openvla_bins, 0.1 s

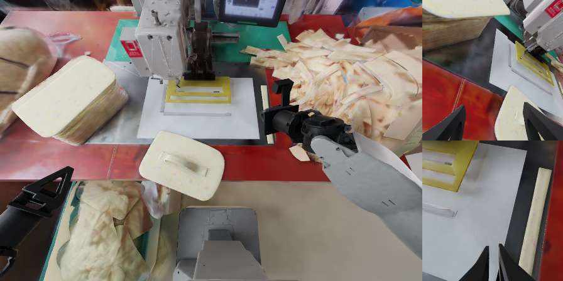R 171 -88 485, -24 -38 90, 96 -24 15, 9. L -357 82 362, 20 -73 66, 78 -28 -55, 56. Camera 516, 0 -35 -94

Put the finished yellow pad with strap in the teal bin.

135 122 129 127 131 135 28 138 134 130 130 137 126 159
